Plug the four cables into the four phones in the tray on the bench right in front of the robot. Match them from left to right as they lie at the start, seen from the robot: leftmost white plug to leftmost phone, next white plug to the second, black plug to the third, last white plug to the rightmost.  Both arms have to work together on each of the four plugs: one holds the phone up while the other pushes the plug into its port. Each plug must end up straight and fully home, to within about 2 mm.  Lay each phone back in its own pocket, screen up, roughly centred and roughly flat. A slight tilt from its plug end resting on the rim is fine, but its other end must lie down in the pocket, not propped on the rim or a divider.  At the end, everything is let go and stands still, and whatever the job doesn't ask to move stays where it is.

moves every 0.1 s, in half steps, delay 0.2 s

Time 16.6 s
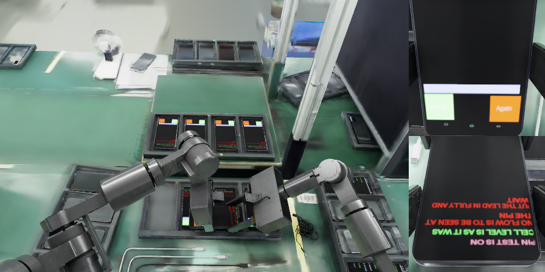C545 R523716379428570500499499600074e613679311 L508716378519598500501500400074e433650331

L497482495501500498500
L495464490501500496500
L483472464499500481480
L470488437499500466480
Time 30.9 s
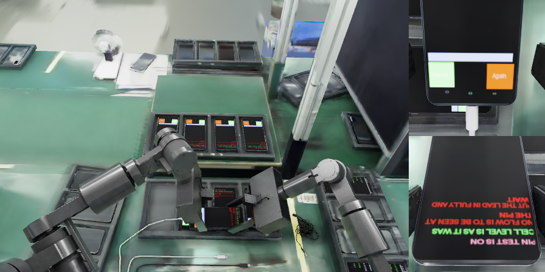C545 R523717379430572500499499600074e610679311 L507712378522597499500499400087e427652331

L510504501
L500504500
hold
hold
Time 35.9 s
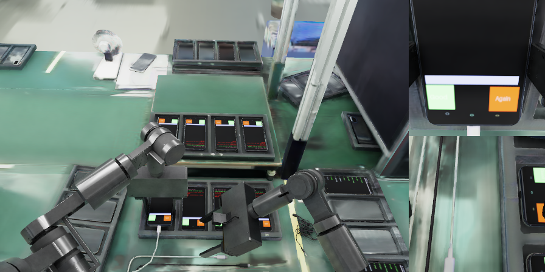C545 R503712360435576500499499600094e599684305 L471722387501600496600499501073e423654330

R494520515500500506500 L500498500500500500517
R497512510499500504500 L500498500500500500517
R499506504 L504486499500500500505e491484510
L506474500e490476514
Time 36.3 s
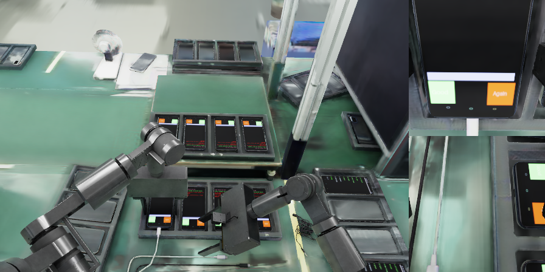C545 R502716364432573500499499600094e599684304 L471722387501600496600499501090e423653331

L540480507
L574492511502500501500
L595492509504502499500
L593492508
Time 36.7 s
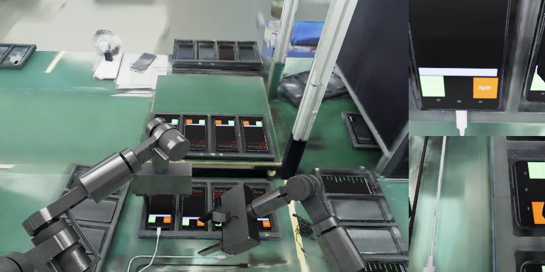C545 R502717364432573500499499600094e599684304 L479719388500600497600500501090e428648332

L572494509504502501500
L553494505
R501506496 L527504502e518480501
R502514492 L508512502e499494504
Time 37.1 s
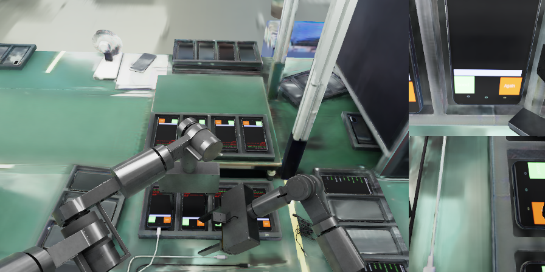C545 R502717364432573500499499600094e599684304 L494718389500600499600500500090e441641332

R504516493 L499514502
R504516493 L500512500
R502508494 L500506500
R501502498
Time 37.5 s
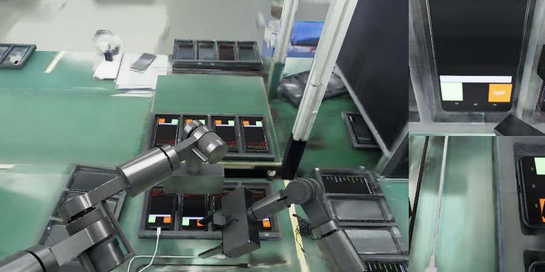C545 R502720362432573500499499600094e599685303 L495720390500600499600500500090e444639332

hold
hold
R504506493 L502504501
R508512488500502500500 L503508503501502498500
R507514490 L501508502
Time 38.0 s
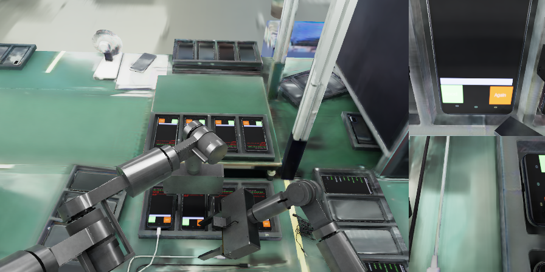C545 R503720362432573500499499600094e600686301 L495721390500600499600500500090e444639332

R504514493 L500508500
R500510492 L500506500
R501510490 L500506500
R502506494
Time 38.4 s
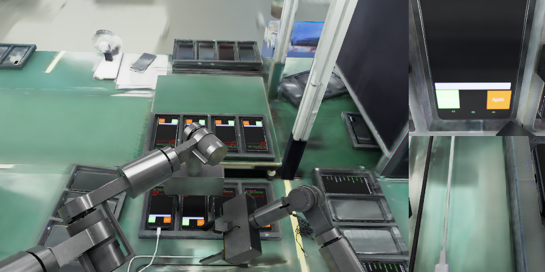C545 R503722360431573500500499600094e601688299 L496722390501600500600499499090e444639332

R501502496
hold
hold
R501504502
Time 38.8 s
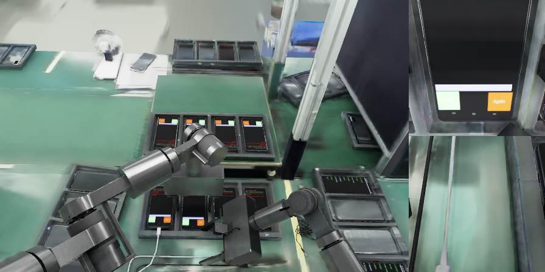C545 R503722360431572501500498600094e601689298 L496722390501600500600499499090e444639332

R501506504
hold
R499500502
R501500504
R500500506
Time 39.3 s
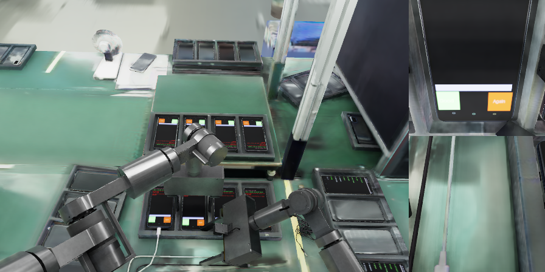C545 R503723360431572501499499600094e601688299 L496722390501600500600499499090e444639332

R501500504
R501502504
R501502504
R500500506
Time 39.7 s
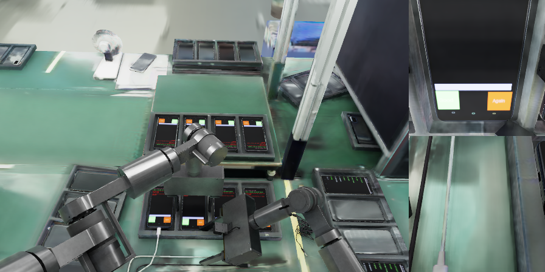C545 R503723360431572500499499600094e601688299 L496722390501600500600499499090e444639332

R500500506
R501502504
R501502502
R501500504
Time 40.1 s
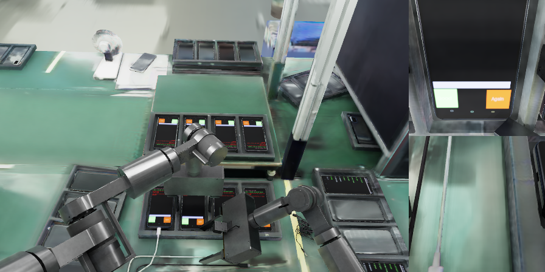C545 R503723361431572500499499600094e601688300 L496722390501600500600499499090e444639332

R502500507
R502502507
R500502506
R501502504
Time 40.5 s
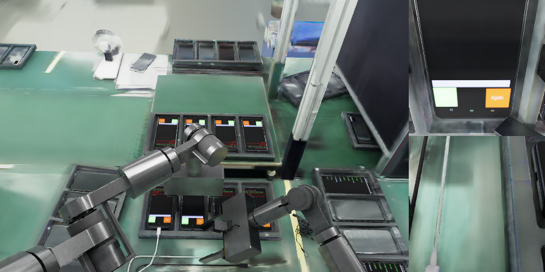C545 R503723362431572500499499600094e600687300 L496722390501600500600499499090e444639332

hold
hold
hold
R500500500
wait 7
R500498485
R500498471
R494500477
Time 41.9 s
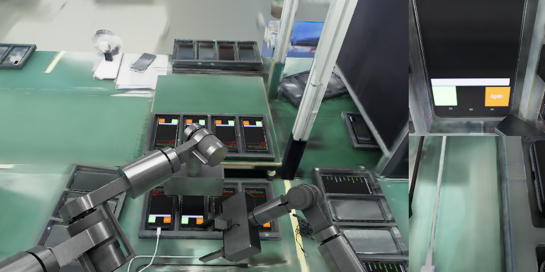C545 R503723362431572501500499600094e600687300 L496722390501600500600499499090e444639332

R488500492
R484498497
R482500499
R490500507
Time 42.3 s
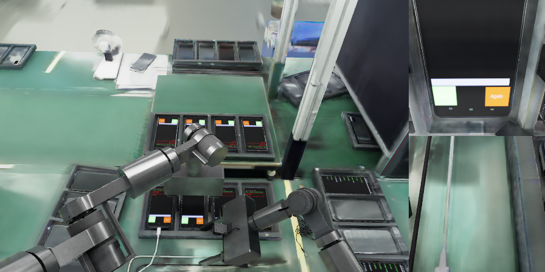C545 R502723360432573502501498600094e600688299 L496722390501600500600499499090e444639332

R496500515
R500498515
R500498506
hold
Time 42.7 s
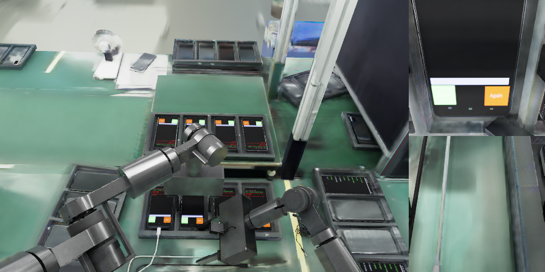C545 R501724361432573500500500600094e599687300 L496722390501600500600499499090e444639332

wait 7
R499496504
R499496504
R499488504
R499480504
R499474504
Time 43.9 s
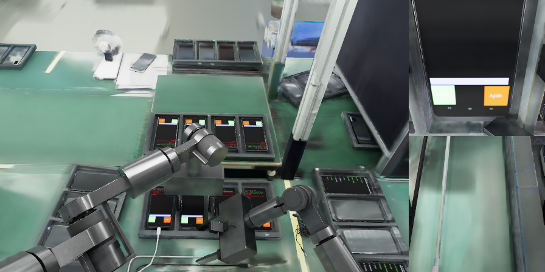C545 R501723361432573499500501600093e599687301 L496722390501600500600499499090e444639332

R499472504
R499476504
R499478504
R499486504
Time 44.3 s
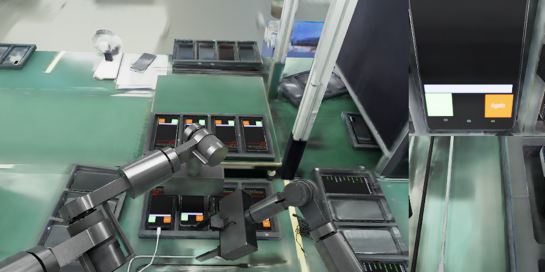C545 R501718361432573499500501600093e598686302 L496722390501600500600499499090e444639332

R499496504
R498498501
hold
L498500499
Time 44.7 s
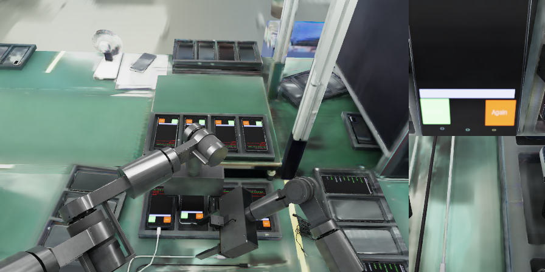C545 R501717361432573499500501600093e598685303 L496722390501600500600499499090e444639332

L494500500
L496500501500500500477
L498500499499500502477
L502498499500500500491
L500500500500500500494
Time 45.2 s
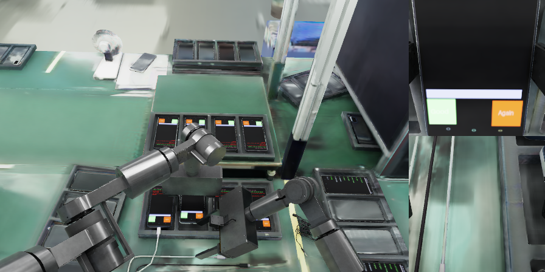C545 R500717361432573499500500600093e598685303 L495722391500600500600500499074e443640332

L498502499500500500494
L500500500500500500494
L500500500500500500489
hold
hold
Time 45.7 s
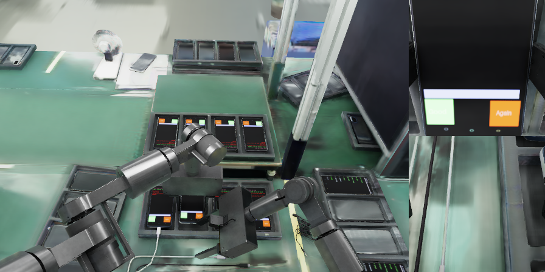C545 R500717361432573499500500600093e598685303 L495722391500600500600500499074e444640332

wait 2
R506496493 L501498496
R512492487 L502494494
R556468493 L502474494
R598448501 L505452497
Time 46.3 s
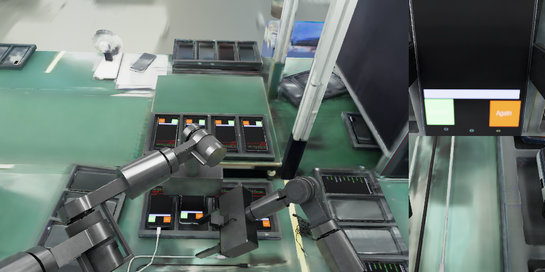C545 R501715361431573501500499600093e601685303 L496722390500600500600500498073e443640332

R618454518 L517462492503522497490
R619468526499500502500 L529480486506544495490
R620482537499500504500 L537492480506556495490
R618492545499500504500 L540500478506560495490
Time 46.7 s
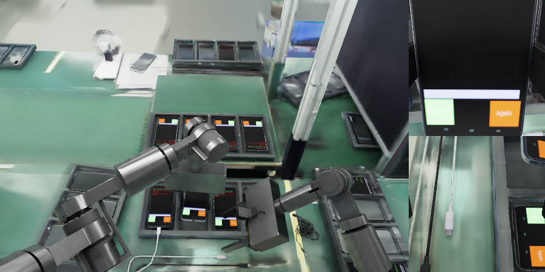C545 R524706364431572501499499600093e613684304 L499715388502600502598498482073e442640332

R610496543499500504500 L542500477506562493490
R599498539 L542500477506562493490
R552504523 L542500477506562493490
R505510506 L542500477506562493490
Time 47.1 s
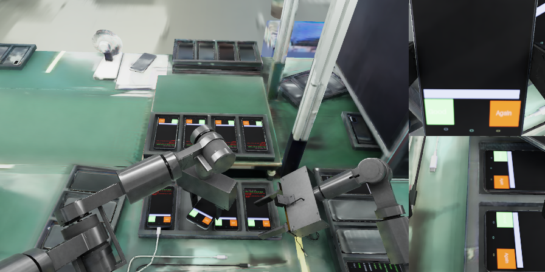C545 R547705373429571500499499600093e625681306 L508714383508600504578496438073e441643331

R492506498 L542500479506562495490e518514489
R497502497 L540498478506562495490e523514486
L545498474504564493490
L545498476504564493490
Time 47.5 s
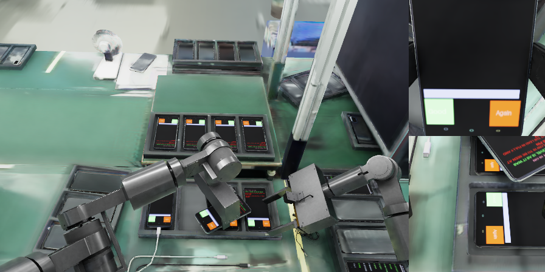C545 R549706374429571500500499600093e628680307 L517715378513599503540498408073e443644330

L534498483506548495490
L525498486504534495490e515504492
L512500495501518498490e510506493
hold
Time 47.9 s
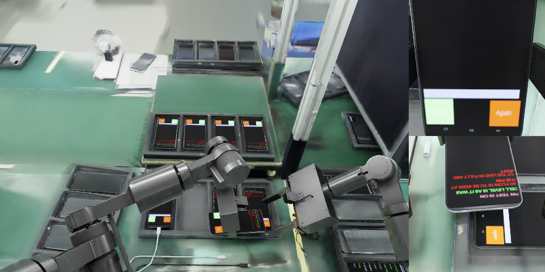C545 R549706374429571500500499600093e628680307 L524715373518598500502500400073e446644329

hold
hold
hold
hold
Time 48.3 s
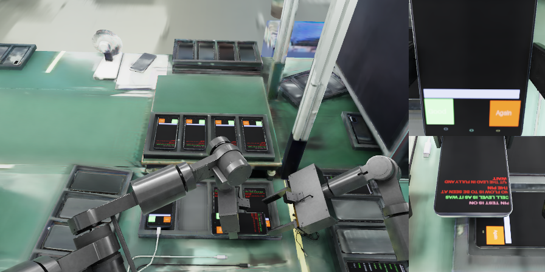C545 R549706374429571500500499600093e627680306 L525715373518598499501499400073e447644328

hold
R492508498
R485514496499500502500
R474524495
R468530497
R468530497500500500492
R471526500500500500492
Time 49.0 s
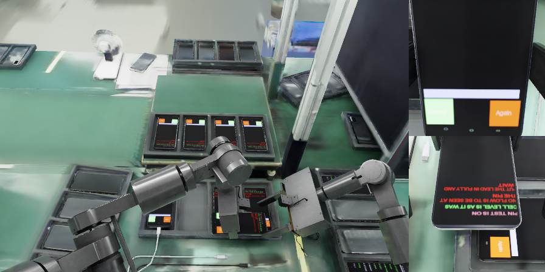C545 R543711373428570500500500600093e625682305 L525715373518598499501499400073e447644328

R484516499500500500481
R496506499500500500483
R500502500500500500486
R500502500500500500489
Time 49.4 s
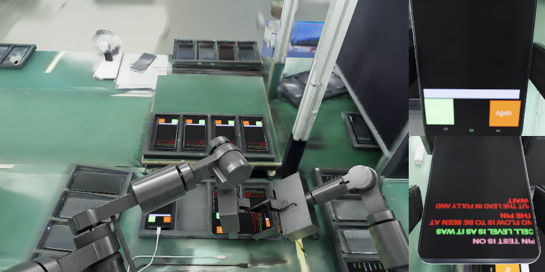C545 R539714373428570500500500600074e622683304 L525715373518598499500499400073e447644328

R500500500500500500489
R500500500500500500489
hold
hold
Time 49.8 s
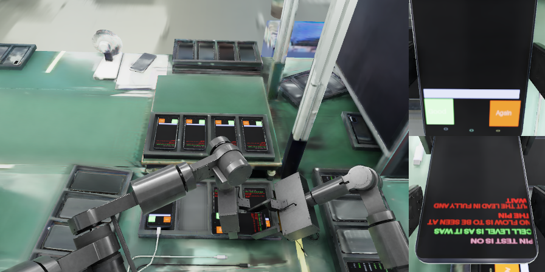C545 R539714373428570500500500600074e622683304 L525715373518598499500499400073e447644328

L500500500500500500509
hold
L500498500500500500516
L500498500500500500516
L497480495501500496500
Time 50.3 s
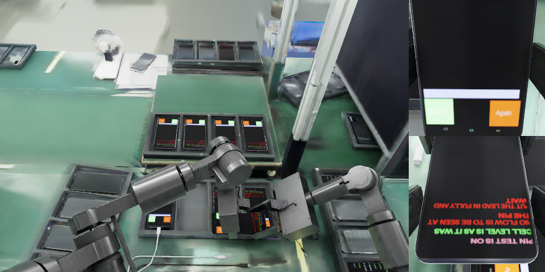C545 R539715373428570500500500600074e622683304 L525715373518598499500499400079e447644328

L495462490
L479472465501500482479
L467488440501500467479e388618471
L458496429500500463474e385626450
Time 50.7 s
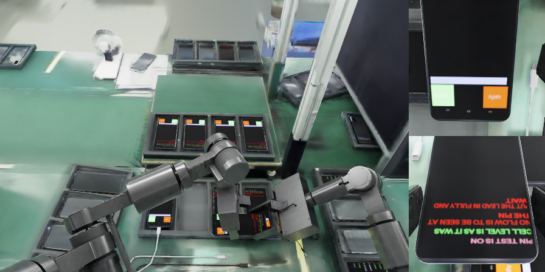C545 R540715373429570500500500600074e622683304 L525707370526596501500501400076e439651327

L459498428499498462479
L462520443499498462482
L470536460499500460488
L479546479499500466495
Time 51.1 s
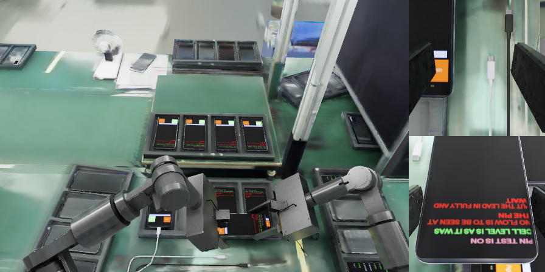C545 R540715373429570500500500600074e622683304 L517708356553585501501501400045e418673317

L489548495498500477500e462552437
L501536498499500489500e490530462
L507526498
L509518498
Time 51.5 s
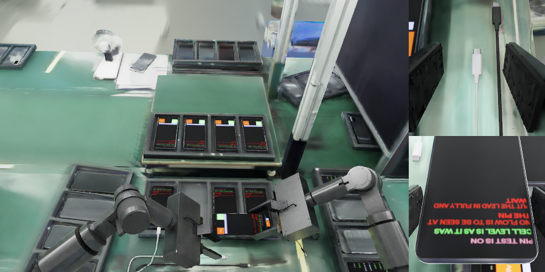C545 R540715373429570500500500600074e622683304 L513717354567574501501500400041e407685305

L508514500
L504506499
hold
hold
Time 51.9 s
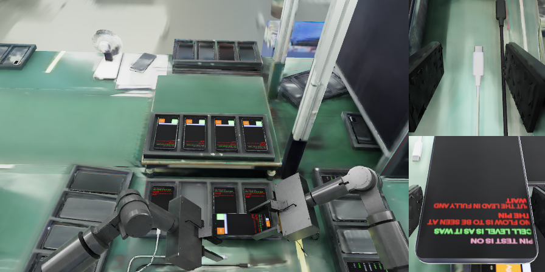C545 R540715373429570500500500600074e622683304 L515719354567574501502500400041e408686303

hold
L505510497501500498489
L507518496501500498489
L508522494500500500485
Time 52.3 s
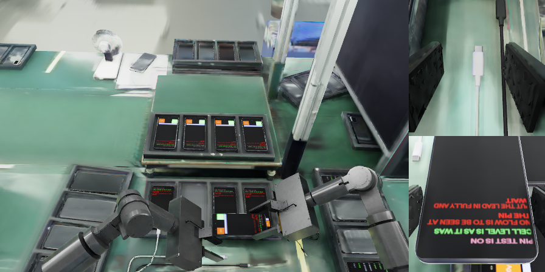C545 R540715373429570500500500600074e622683304 L515720354567574501502501400037e408686303

L509520496500500500488
L505518497
L502514499
L502510499
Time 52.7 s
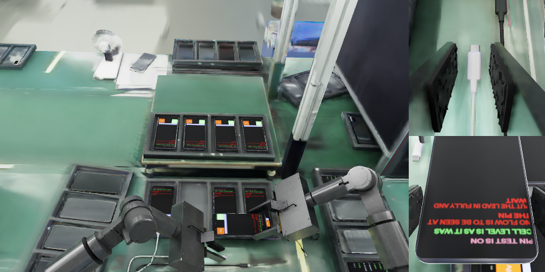C545 R540715373429570500500500600074e622683304 L517724353568574502502501400021e409688301

L502508501
L500504500
hold
hold
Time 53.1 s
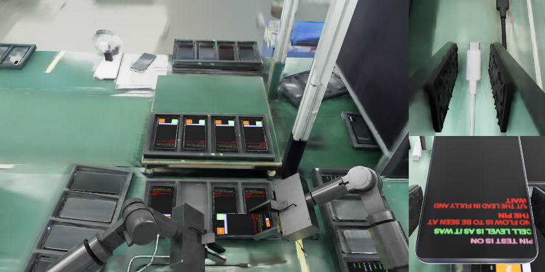C545 R540715373429570500500500600074e622683304 L517725354568573502502501400021e409688300

hold
L500500500499500502489
L501500498500500500489
L500500500500500500486
L500498500500500500489
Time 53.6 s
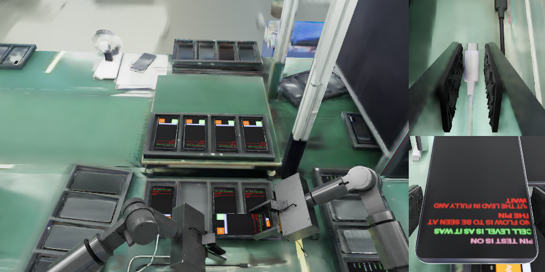C545 R540715373429570500500500600074e622683304 L518725353568574502502501400011e409688300

L500496500500500500492
L500498500500500500492
L484480506500500500492
L468462509
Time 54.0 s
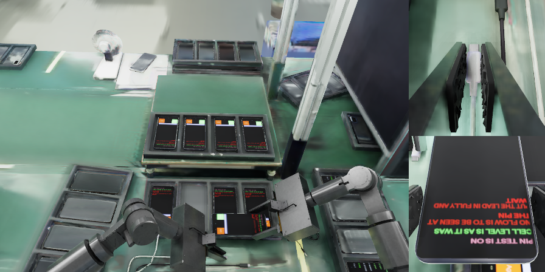C545 R540715373429570500500500600074e622683304 L518725353568574501502501400009e408688301

L449452516
L435446523499500498492
L434446533
L441452537501500498492
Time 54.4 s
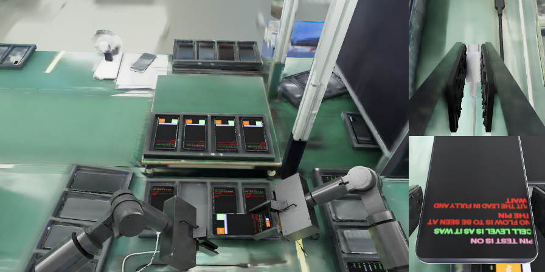C545 R540715373429570500500500600074e622683304 L508716356568573501501499400009e403685304

L462468558
L483480578
L492488569
L500488550
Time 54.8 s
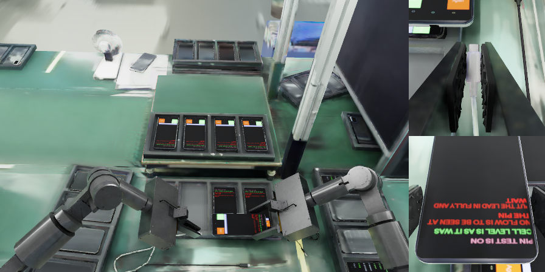C545 R540715373429570500500500600074e622683304 L499710368568573500501499400009e397679310

L509500526
L518506503
L518510495
L514510494
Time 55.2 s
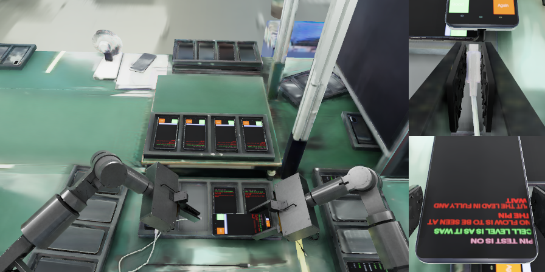C545 R540715373429570500500500600074e622683304 L500709375569572501502500400009e400675315

L507506496
hold
hold
hold
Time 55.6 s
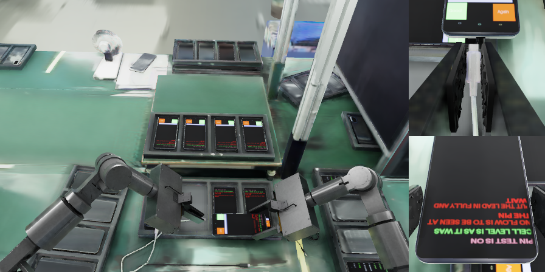C545 R540715373429570500500500600074e622683304 L502710374569572501501500400009e401675315

L505508497
L509516496498502499492
L510518495
L508514494
L506508495
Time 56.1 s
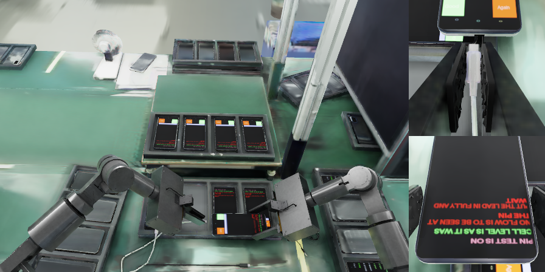C545 R540715373429570500500500600074e622683304 L503713374569572500501499400009e402676314

hold
hold
hold
L502504499
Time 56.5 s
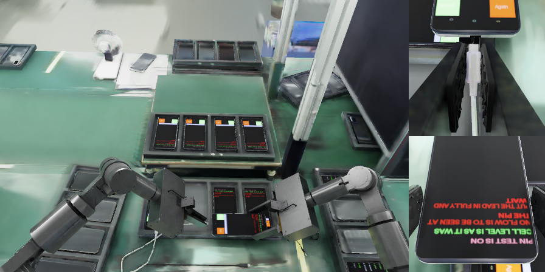C545 R540715373429570500500500600074e622683304 L504713373569572500501499400009e403676314

L506506500
L511504499
L511502499
L513500500
L517500499
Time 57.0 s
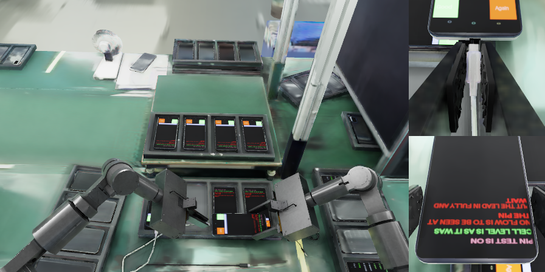C545 R540715373429570500500500600074e622683304 L505714373569572500501499400009e404677314

L517500499
L515500500
L508498500
hold
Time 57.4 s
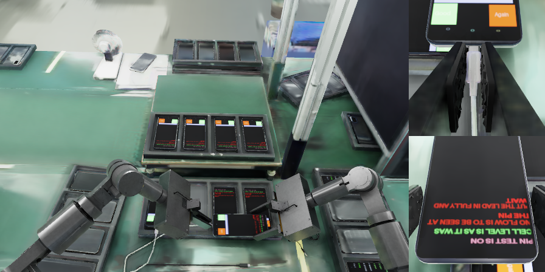C545 R540716373429571500500500600074e622683304 L508715373569573500500499400009e406677314

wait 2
L500500500
L496500499
L496500499500500500514
L496500499
L498496499500500500510
